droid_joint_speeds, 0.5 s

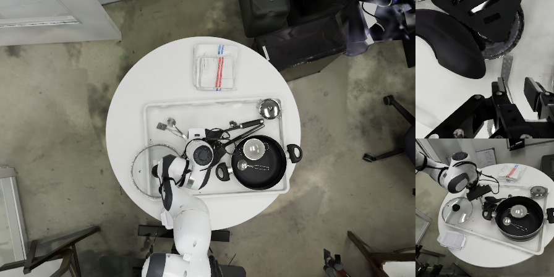R joints -17 62 12 -93 2 159 -64, 677 -42 76, 13 17 -98, -78 63 1, 28. Camera 650 -115 1526, 4 0 -100, 8 -100 0

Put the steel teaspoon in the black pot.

[0.04, 0.03, -0.02, 0.03, 0.00, 0.02, 0.06, 0.69]
